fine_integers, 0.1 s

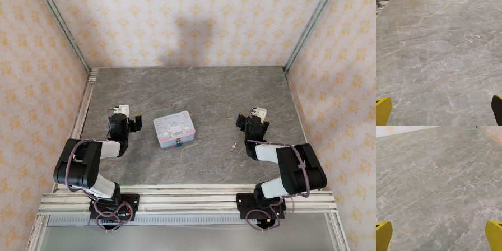R 363 -306 81, 86 -26 -43, -30 -95 -4, 83. L 379 293 71, 88 11 -47, 9 -99 -7, 93. Camera -169 3 955, 49 -1 -87, -1 -100 0
36254,-30648,8113,25153,-4195,15942,8284,37929,29302,7124,-26009,-591,-15587,9300

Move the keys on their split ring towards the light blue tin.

32722,-29087,8176,24831,-5543,14880,7037,37929,29302,7125,-26009,-591,-15587,9300
